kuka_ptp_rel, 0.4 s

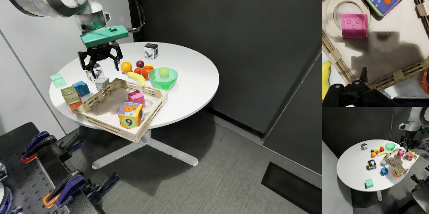R joints 2 6 11 -139 -3 148 -61, 482 109 177, 3 -1 -100, -97 23 -3, 84. Camera 207 -418 487, 56 51 -66, 66 -75 -2

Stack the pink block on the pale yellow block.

PTP_REL {A1 -3.50, A2 8.52, A3 -2.12, A4 8.40, A5 -1.11, A6 0.03, A7 -5.84}
GRIP(83.8)
